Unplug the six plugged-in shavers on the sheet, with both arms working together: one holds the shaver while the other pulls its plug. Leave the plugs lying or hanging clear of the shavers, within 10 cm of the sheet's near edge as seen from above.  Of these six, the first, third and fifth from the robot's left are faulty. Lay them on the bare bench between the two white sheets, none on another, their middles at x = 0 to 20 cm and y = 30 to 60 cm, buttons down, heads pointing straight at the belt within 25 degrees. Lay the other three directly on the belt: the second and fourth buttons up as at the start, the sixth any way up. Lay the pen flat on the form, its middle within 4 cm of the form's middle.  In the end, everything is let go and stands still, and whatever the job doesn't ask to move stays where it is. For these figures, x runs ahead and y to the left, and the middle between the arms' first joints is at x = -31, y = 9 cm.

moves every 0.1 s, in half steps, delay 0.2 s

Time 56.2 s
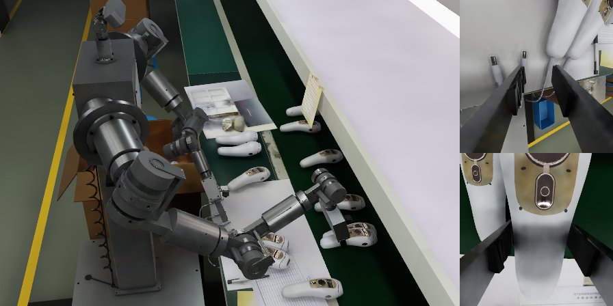C535 R597823573533594506517500402051e506780530 L491819605537580453502449414029e462781718

R516540500 L498490500498518498500
R502524500 L500498502500508500500
R498514502
R498508502e493504509
R500504502500500500514
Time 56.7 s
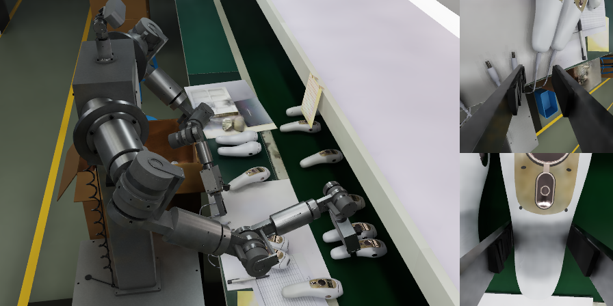C535 R601832573533594506517500401051e508778530 L490815604530579447489448415029e467778722

R497502504500500500508
R500500500
hold
hold
hold
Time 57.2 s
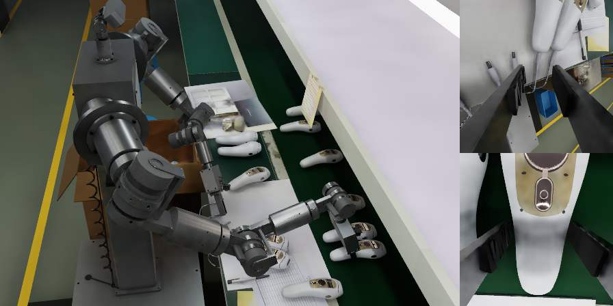C535 R601833573533594506517500401059e507779531 L490815604530579447489448415029e468778722

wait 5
R498496500
R498492500
R478478497
R458464494
R428456491
R403452488
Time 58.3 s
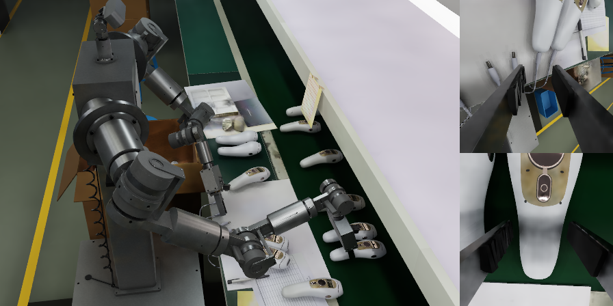C535 R596827572533594506517500401059e504782530 L490815604530579447489448415029e468778722

R391466498500508500500
R387476510500514500500
R383490523500516498500
R382500531500522498500
R382500535500524500500
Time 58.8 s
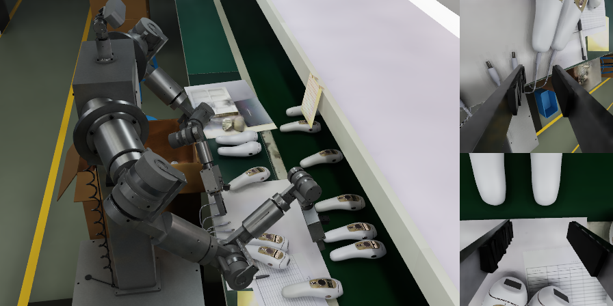C535 R567818573534594502507500400059e490792530 L490815604530579447489448415029e468778722

R381498537502522500500
R379496537502522500500
R380496535500522500500
R394494533500520500500
R407494531500518500500
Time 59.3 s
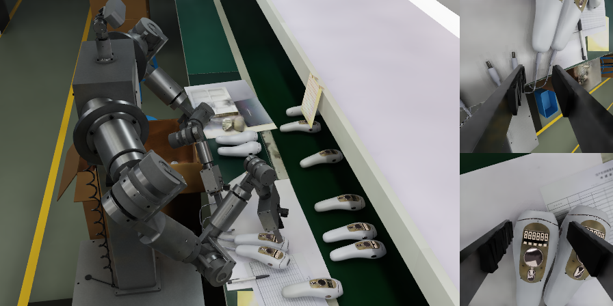C535 R533817582534594495483500401059e472798539 L490815604530579447489448415029e468778722

R441496520500510500500
R470500510
R487500504
hold
hold
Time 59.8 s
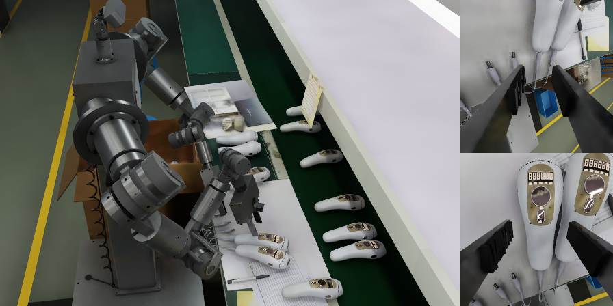C535 R519817586533594492475500403059e461800545 L490815604530579447489448415029e468778722

hold
R500506502
R497512504
R493530505
R493546505500496500500
R494544501
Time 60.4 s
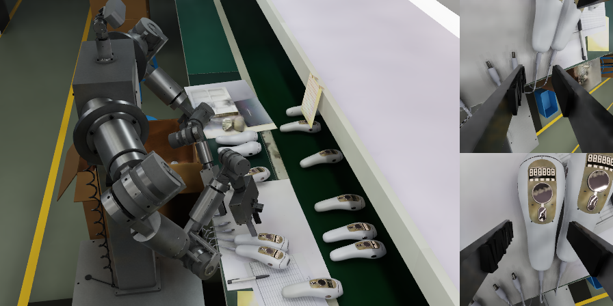C535 R519820587534594492475501403059e460801544 L490815604530579447489448415029e468778722

R496540499
R498534498
R498528498
R500524500
R500522498
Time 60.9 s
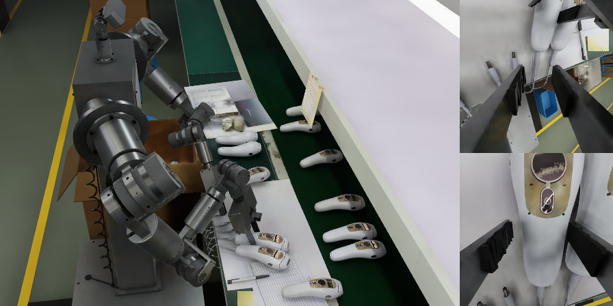C535 R518830588534594492476501403059e455803540 L490815604530579447489448415029e468778722

R498514498
R498506500
R500502500500500500460
R500500500500500500460
R500500500500500500460
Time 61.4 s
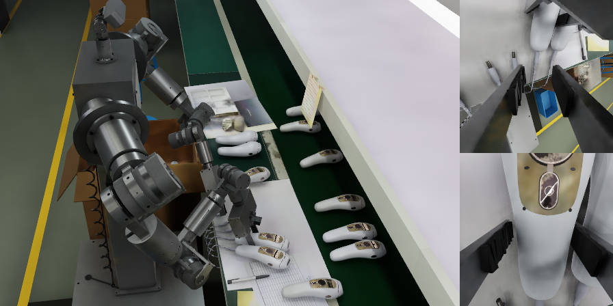C535 R518833588533594492476500403050e453804538 L490815604530579447489448415029e468778722

R500500498500500500460
R500500500500500500460
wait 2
R500494500
R500486500500500502490
R500474502502500510490
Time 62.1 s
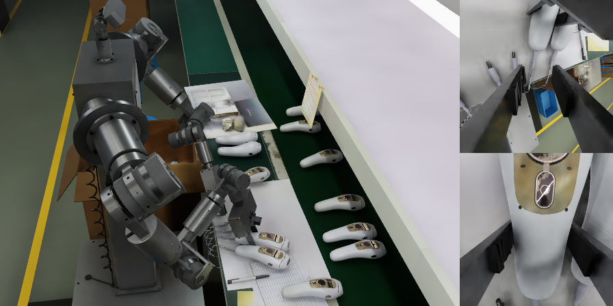C535 R518833588533594492476500403050e455803539 L490815604530579447489448415029e468778722

R501462504505500519490
R503472507507500523490 L506500489498498500500
R503488507506500525490 L511500477498496500500
R501496504504502515490 L511500477500496500500
L509498479500496500500
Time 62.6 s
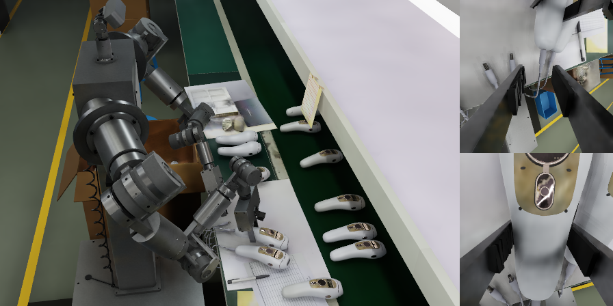C535 R518827588515599496476500403050e460800544 L491816602531579447490447416029e467778720

L504498486
hold
hold
hold
L505508497
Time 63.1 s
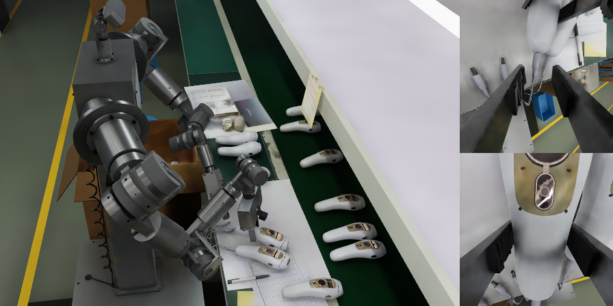C535 R518827589514599497476500403050e462799546 L493815599532579447492447416029e467777717

L507516493500504498500
L513534482500506498500
L522552473500506500500
L515538480
L508520489
L503510492
